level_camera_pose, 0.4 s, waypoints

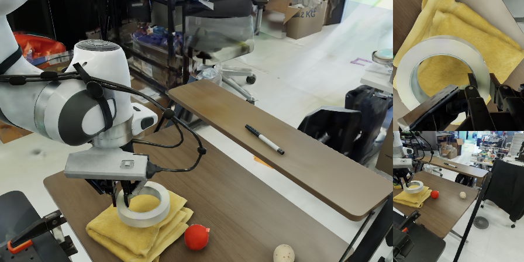R -158 555 556, -1 100 1, -100 -1 2, 20. Camera 638, 0 56 83, 100 0 0
R460639389499600501400499502020

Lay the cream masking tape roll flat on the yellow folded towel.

R458645391500600500400500500000
